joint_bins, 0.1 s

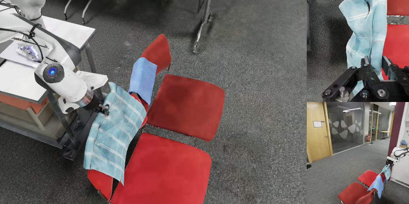R joints 90 -50 -121 -112 -31 136 70, 535 -299 836, 19 29 -94, 98 0 20, 29. Camera 938 -782 1705, -21 56 -80, 94 35 0

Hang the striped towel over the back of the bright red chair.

126 127 130 130 132 124 126 0
